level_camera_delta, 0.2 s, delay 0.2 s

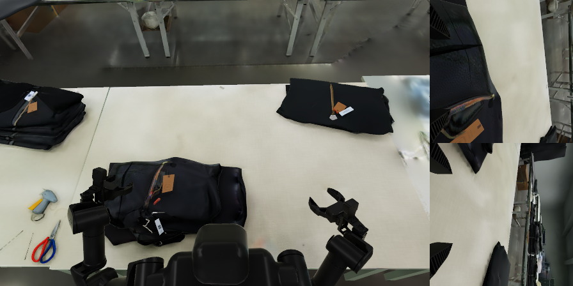R 422 1083 479, -41 27 87, 91 3 42, 94. L -451 1091 557, 32 59 74, 93 -4 -37, 94. Camera 1277, -2 82 57, 100 3 0

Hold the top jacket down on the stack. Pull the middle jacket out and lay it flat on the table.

R438493520498506506482 L471514497494496492477
